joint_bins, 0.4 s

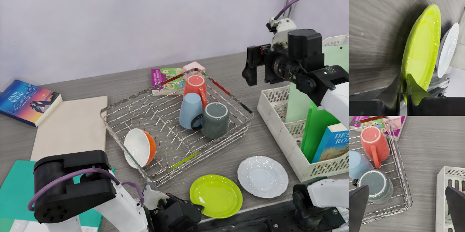R joints 7 56 59 -25 2 1, 323 -266 299, 92 9 -37, 10 -100 0, 92. L joints -88 95 22 28 -41 -111, 100 -32 28, 68 -51 -53, 30 -47 83, 4. Camera -348 148 890, 67 -17 -72, -24 -97 0

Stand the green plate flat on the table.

134 136 130 128 130 128 254 128 128 128 130 128 128 55
